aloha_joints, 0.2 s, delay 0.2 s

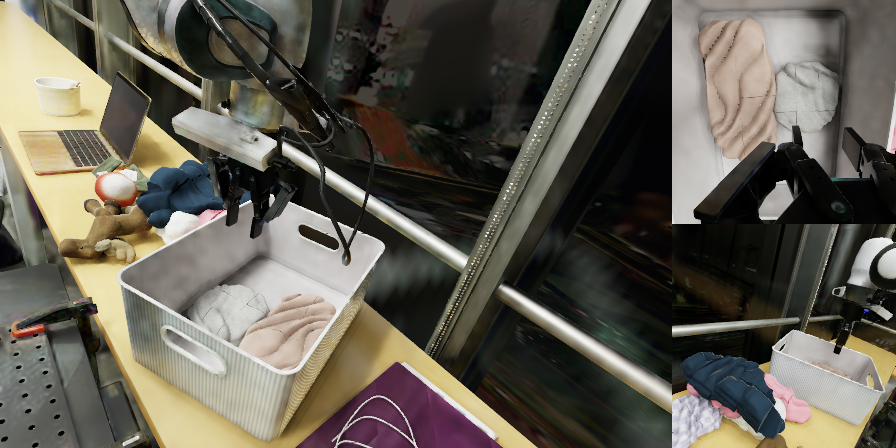R joints 10 13 -4 -121 1 132 -22, 562 59 212, -2 0 -100, -46 89 1, 45. Camera 302 -410 540, 61 63 -48, 78 -59 22
[0.174, 0.220, -0.074, -2.111, 0.024, 2.311, -0.392, 0.50]

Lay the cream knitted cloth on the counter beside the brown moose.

[0.158, 0.184, -0.081, -2.160, 0.027, 2.342, -0.432, 0.50]
